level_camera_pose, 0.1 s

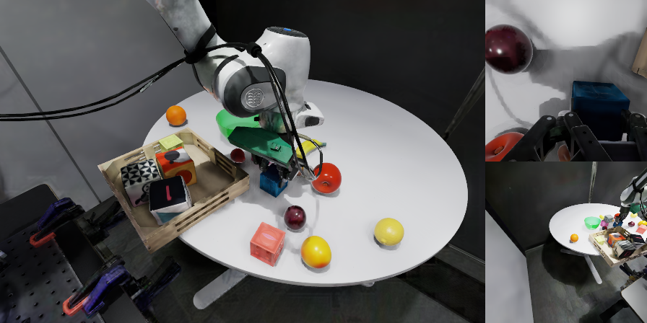R 71 442 436, -1 100 -1, -79 0 61, 46. Camera 477, -1 66 75, 100 2 0
R518610359499600499421500561046

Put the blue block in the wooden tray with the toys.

R518608359499600500421500562006
